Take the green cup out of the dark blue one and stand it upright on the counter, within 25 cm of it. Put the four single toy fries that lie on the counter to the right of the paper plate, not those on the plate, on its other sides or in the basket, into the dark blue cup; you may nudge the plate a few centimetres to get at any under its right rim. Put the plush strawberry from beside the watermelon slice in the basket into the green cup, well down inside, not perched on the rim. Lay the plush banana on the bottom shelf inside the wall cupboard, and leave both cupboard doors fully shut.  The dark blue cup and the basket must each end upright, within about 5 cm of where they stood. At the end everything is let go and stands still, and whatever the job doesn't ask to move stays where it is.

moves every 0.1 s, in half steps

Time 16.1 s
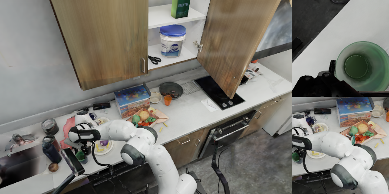C545 R387792393483591463408500540078e495691360

R502500499500500498460
R502500499499500498460
hold
hold
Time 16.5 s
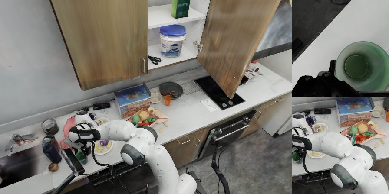C545 R387792393484591463408500540078e495691360

hold
hold
R501486502
R501474502
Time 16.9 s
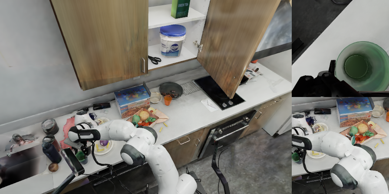C545 R387791393484591462408501539078e495691360

R501432502
R501394502
R516370502
R532360503
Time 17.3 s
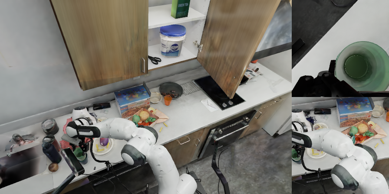C545 R386778394485591462408501538078e497689359

R560398506
R582440511
R600478511
R609498509
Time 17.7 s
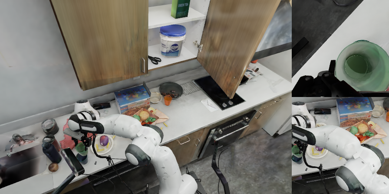C545 R395768396485591462408501540078e503682356

R614504506
R614502504
R613498502
R613496502503500505490
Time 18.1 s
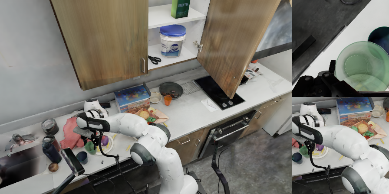C545 R409769399486591461408503539078e509677353

R610498503505502505490
R610498505505502505490
R608500505505502505490
R605502506507502506490
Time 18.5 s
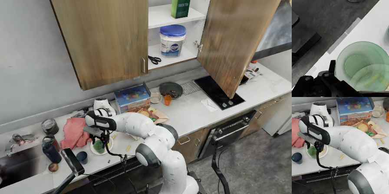C545 R423768401486591460408503539078e516672349

R601514505507502506490
R598526504507502506490
R576552501505502505490
R556572499505502505490
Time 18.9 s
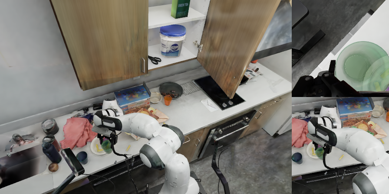C545 R435772402486591460408503539078e521670346

R533586498505502505490
R519586496505502503490
R511570498505502503490
R506560501505502505490
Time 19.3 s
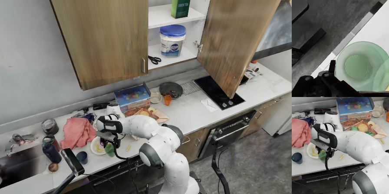C545 R438783401486591460408503539078e520670347

R503552503505502505490
R501546502505502505490
R502542500505502505490
R502536500505500505490
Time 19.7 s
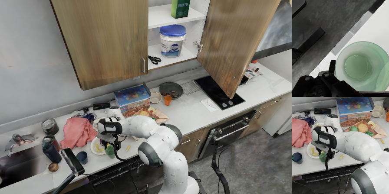C545 R438789402486591460408503540078e519672350

R502532500505500503490
R500528500505500503490
R500528500505500503490
R502528500505500503490
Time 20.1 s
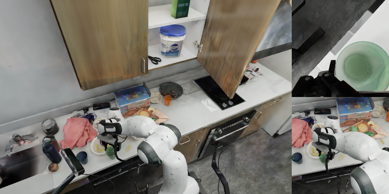C545 R438792401486591460408503540078e518672351

R502526500507500504490
R502520500507500504490
R502514500505500503490
R502510500505500503490
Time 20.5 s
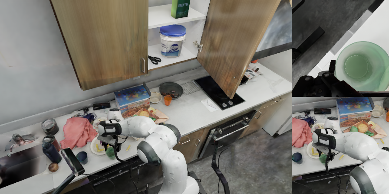C545 R438794402486591461408503540078e518673352

R502508500505500503490
R502506499505500503490
R502504499
R504502499
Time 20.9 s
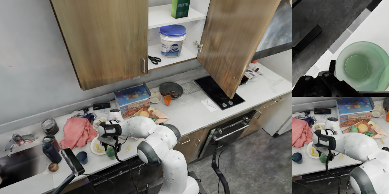C545 R438795402485591462408501539078e518673351

R504502499
R504502499
hold
hold
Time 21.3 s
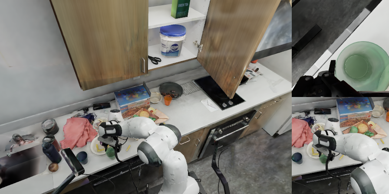C545 R438795402484592463408500540078e518672350

hold
hold
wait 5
R502502499498500500514
R502502499498500500511
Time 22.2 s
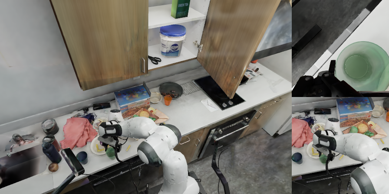C545 R438795402484592463408500540078e518672350

R502502499498500500511
R500500500500500500505
R493494504
R490492506
